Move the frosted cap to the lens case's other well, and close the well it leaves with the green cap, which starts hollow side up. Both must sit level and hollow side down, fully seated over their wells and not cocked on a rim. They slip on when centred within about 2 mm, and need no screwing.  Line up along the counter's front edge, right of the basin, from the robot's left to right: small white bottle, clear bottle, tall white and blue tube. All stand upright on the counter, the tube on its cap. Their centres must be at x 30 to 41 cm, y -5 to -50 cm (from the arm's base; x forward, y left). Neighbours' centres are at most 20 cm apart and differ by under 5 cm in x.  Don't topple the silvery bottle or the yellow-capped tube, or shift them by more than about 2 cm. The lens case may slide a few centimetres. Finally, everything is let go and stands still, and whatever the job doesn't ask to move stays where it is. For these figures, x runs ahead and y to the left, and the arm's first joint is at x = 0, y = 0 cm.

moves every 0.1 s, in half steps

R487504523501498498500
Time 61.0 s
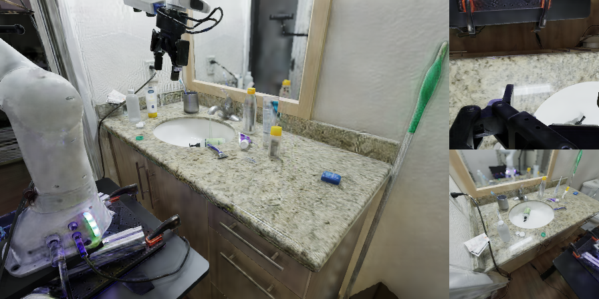C526 R460529418477597504434481573088e388455334

R471506546501494496500
R445514590502490494500
R424520625502486492500
R410524650503484490494
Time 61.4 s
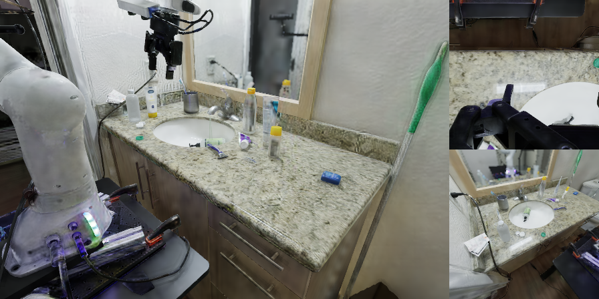C526 R452530430479598503429482568087e390454335

R405528659501484490494
R404528663501484490492
R407524666500484492500
R408520671502484492495
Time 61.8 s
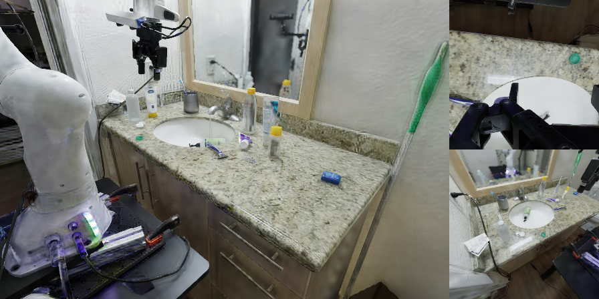C526 R437535452485599502421487560078e395451343

R409518675502484494500
R408518677500484494500
R406520678499482496500
R405520680500482494495
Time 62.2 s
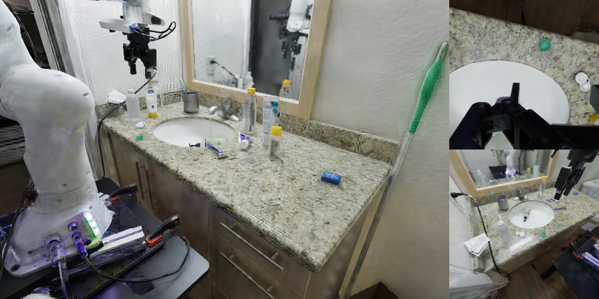C526 R422538474489599502415490552075e401447358

R409522681498482493495
R411522682499482491493
R408524683499482491500
R408524685499482491495
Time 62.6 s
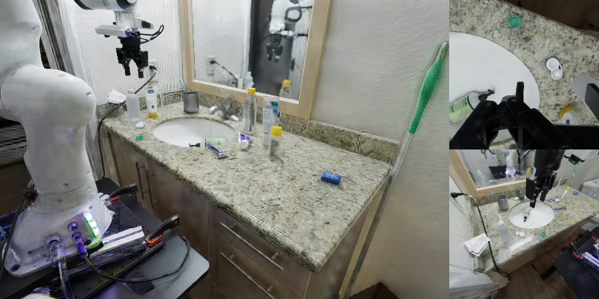C526 R408541497495600501410495543067e408448379

R405526688500484494500
R408530685500484494500
R410536679497484495500
R432544640495488496500
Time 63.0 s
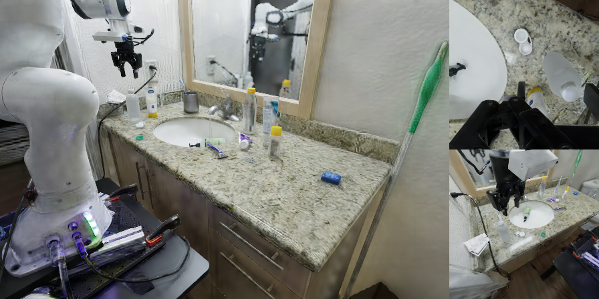C526 R394546520499600502406498533065e414456401

R453552605495492496500
R478536564
R495516536
R500496519
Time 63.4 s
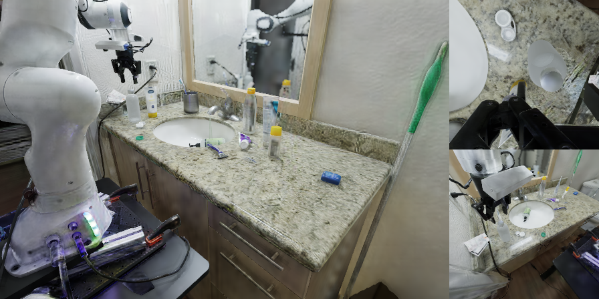C526 R390553530499600501405498530065e415464413

R503486509
R503484505
R501488502
R499492502
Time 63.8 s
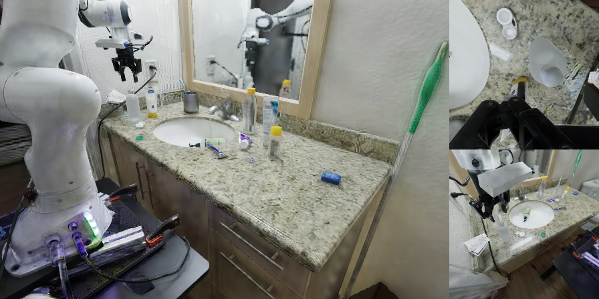C526 R390552531500600500405500530065e415464414

hold
hold
R501504502
R501504502
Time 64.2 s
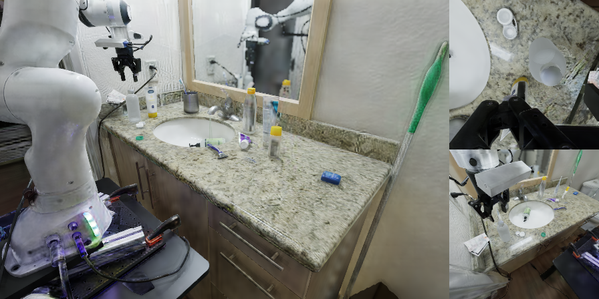C526 R390551531500600500405500531065e414465414

hold
hold
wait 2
R501514498
R499532498
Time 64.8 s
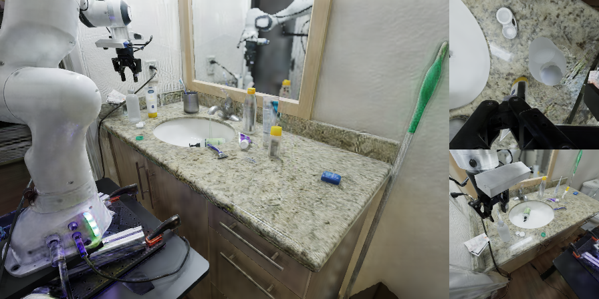C526 R390552531500600500405500531065e415465415

R496550499
R496564499
R495564503
R495556503
